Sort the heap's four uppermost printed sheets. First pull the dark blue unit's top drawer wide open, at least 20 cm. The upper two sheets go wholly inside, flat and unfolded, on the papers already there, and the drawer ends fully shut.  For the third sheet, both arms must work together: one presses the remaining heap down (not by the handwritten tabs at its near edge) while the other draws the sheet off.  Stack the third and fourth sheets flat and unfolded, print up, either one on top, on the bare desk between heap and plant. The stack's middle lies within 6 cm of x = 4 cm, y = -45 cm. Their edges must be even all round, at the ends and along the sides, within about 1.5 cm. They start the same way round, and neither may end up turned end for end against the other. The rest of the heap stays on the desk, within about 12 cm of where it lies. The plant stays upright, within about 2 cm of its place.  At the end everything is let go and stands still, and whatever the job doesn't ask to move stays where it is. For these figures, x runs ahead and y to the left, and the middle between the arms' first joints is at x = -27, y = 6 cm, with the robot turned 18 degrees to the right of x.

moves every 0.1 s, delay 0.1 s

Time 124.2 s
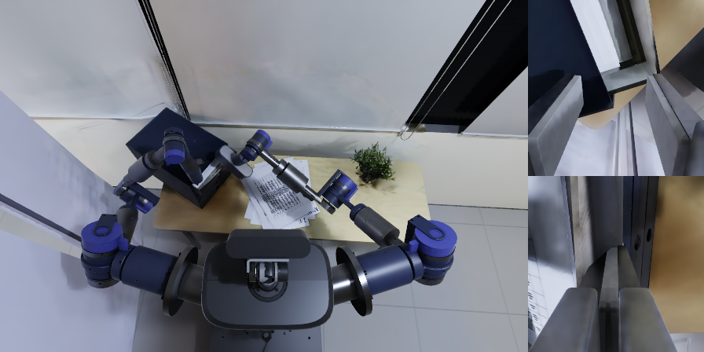C563 R452796414458586529571551451000e558761358 L428778390501600499559499419034e368759370

R488500508 L509499498
R488500508501500501500 L509500498
R488499508 L509500498500501500500
R488499508 L510500498
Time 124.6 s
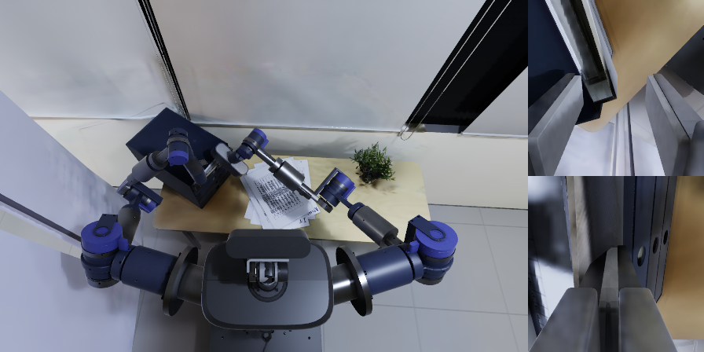C563 R447796417457585530570552451000e556758358 L431778389501600499558499419034e371759371

R491499506 L507500499
R506488500500500501523 L502489500
R518477496501499501523 L500478500
R523472496500500500535 L501472500
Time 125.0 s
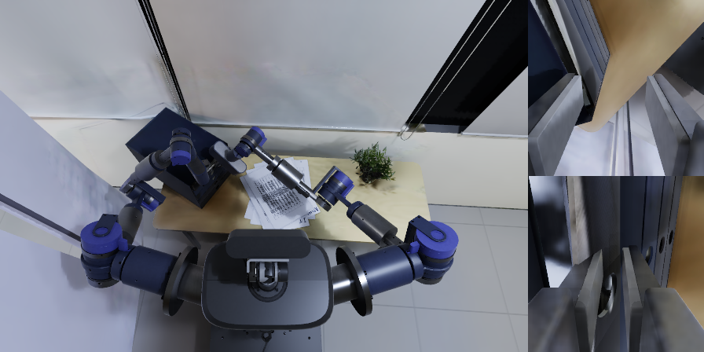C563 R449791417457585530570553452023e556757359 L433774388500600499558499419034e374756373

R523470497500500500523 L501471500e503477516
R513482499500500500508 L501483501e498483510
R504496501 L499495501
hold
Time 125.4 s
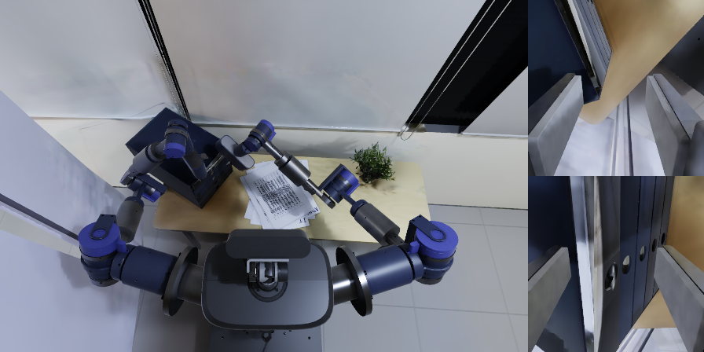C563 R455784416457585530570553452046e560758362 L433766389500600500559500419034e375751377

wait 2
R510507500498502500500e506506499
R538527499494506498500e522521497
R575553494488510494500e543539492
R608573485484514491500e562551484
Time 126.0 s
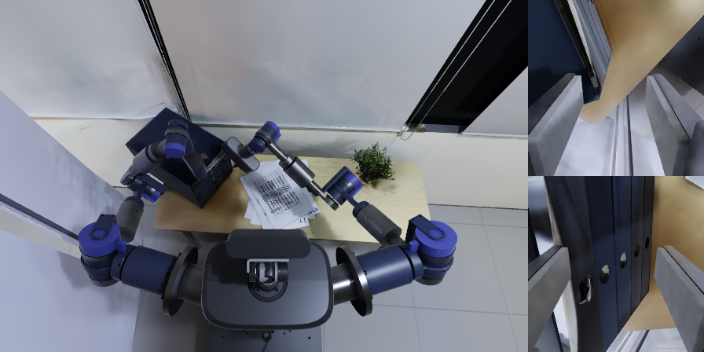C563 R476798414465590524567542439046e574769357 L433766389500600500559500419034e375751377

R631582471483517488500e576556473
R643581455483517485500e584553462
R585546469490510491500e550529475
R581538464491509490500e548522473
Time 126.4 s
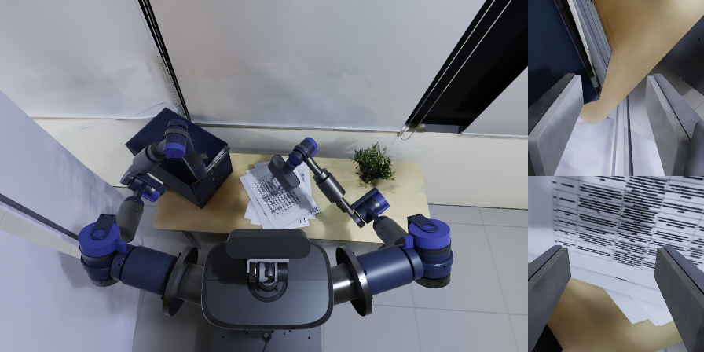C563 R519823402483598511558519421046e598785348 L433766389500600500559500419034e375751377

R603540448489511487500e561524463
R604537446489510486500e561520461
R562519465494505491500e537510475
R524507486498502496500e515503490
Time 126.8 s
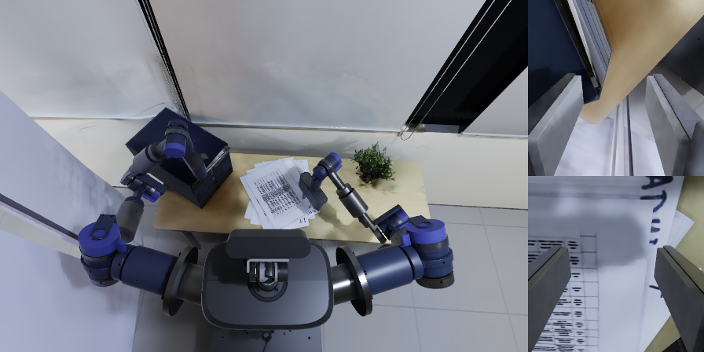C563 R554836383500600500550500414046e616791337 L433766389500600500559500419034e375751377

R505501497
hold
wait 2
L506504501499501500500e503502499
L520516502498501498500e512510496
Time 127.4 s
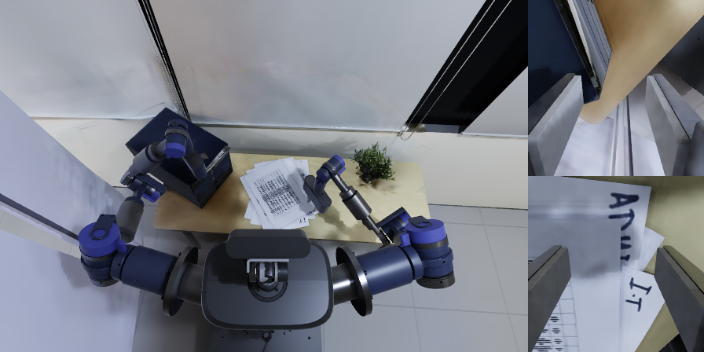C563 R555836383500600500550500413046e618792335 L435768389501600499558499418034e378754376

L538533504496499497500e522522490
L553551503495499497500e533530483
L562565500496500497500e540537476
L567576495497501498500e545540468
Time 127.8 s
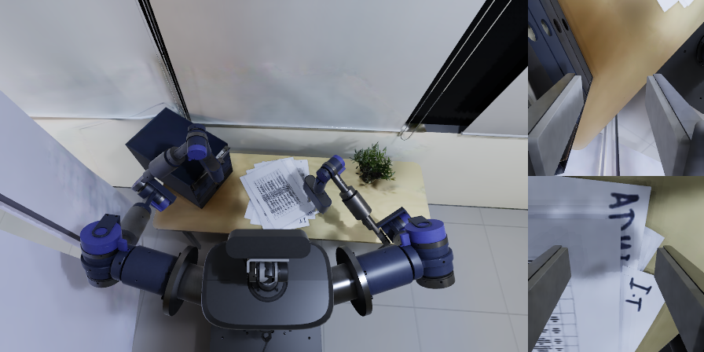C563 R555836383500600500550500413046e618792335 L457791391505600493558492419034e391765368

L567583490498503500500e548539462
L564584483500505502500e548536457
L558579477503506502500e545531454
L550569474504508502500e539526455
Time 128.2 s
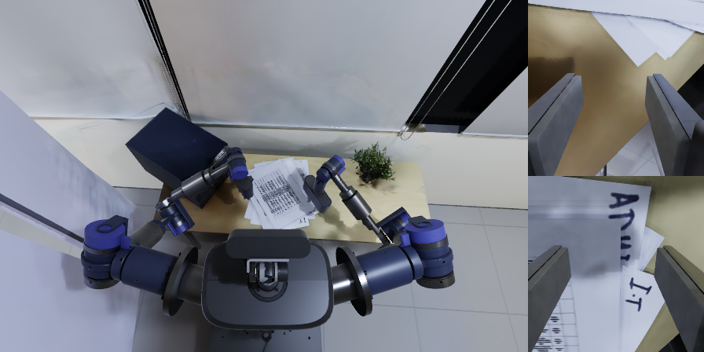C563 R555836383500600500550500413046e618792335 L480821386503600495553494415034e407777354

L540556474504508502500e533519460
L530540478504506502500e525513468
L518523486502504501500e515507480
L507509494e506502492
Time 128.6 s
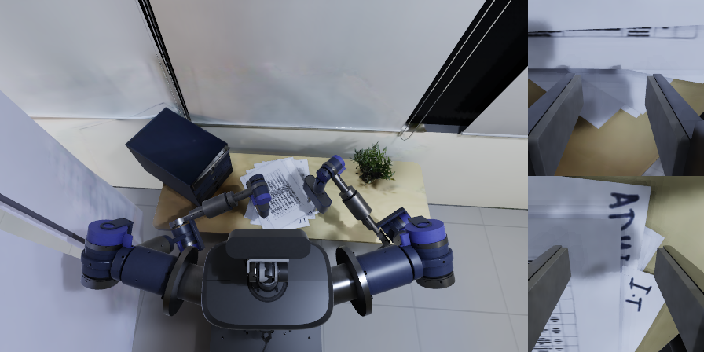C563 R555836383500600500550500413046e618792335 L494838377500600500544500410034e417783341

L501501498
L500500500
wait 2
R500504500 L500506500
R500507500 L499512501
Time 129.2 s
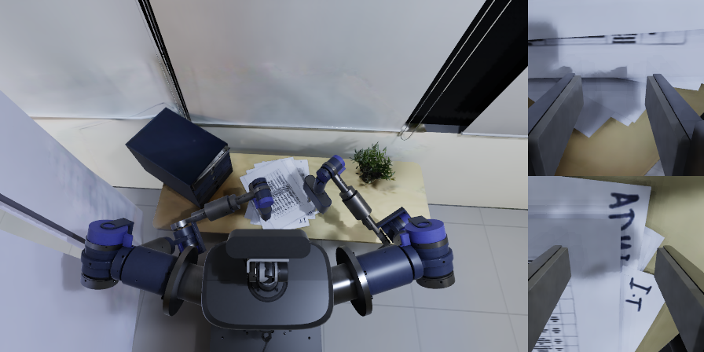C563 R555836383500600500550500413046e619792335 L494840377501600499544499410034e418784340

R500508500 L499514501
R501508499 L499514500500499501500e492498508
R501508499 L499515500e491497510
R501508500 L498514502
